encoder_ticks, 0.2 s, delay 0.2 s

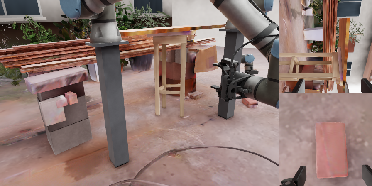R joints -147 -188 -92 -8 82 157, 59 -900 147, -28 20 -94, 55 84 2, 88. L joints 122 -170 -55 -134 131 91, -400 206 572, 99 -13 0, 0 0 100, 88. Camera -904 840 789, 82 -46 -35, -51 -86 -5
372,-90,1003,1960,2985,3830,88,3432,116,1420,521,3536,3080,88

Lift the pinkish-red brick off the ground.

365,-112,1021,1970,2983,3853,88,3442,93,1460,509,3536,3079,88
